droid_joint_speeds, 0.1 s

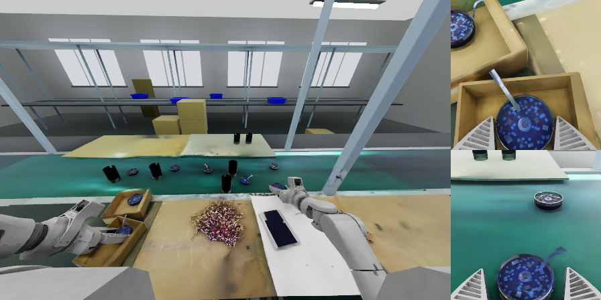R joints -89 -12 8 -127 14 -49 2, 425 -291 6, 86 3 -52, 4 -100 0, 86. L joints 149 49 -67 -136 -58 55 -18, 146 437 35, 45 -15 -88, -31 -95 0, 64. Base. Camera -121 26 573, 87 0 -50, 0 -100 0

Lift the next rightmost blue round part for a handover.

[0.00, 0.00, 0.00, 0.01, 0.00, 0.01, 0.01, 0.27, 0.00, 0.00, 0.01, 0.01, 0.01, -0.03, 0.00, 0.80, 0.000, 0.000, 0.00]
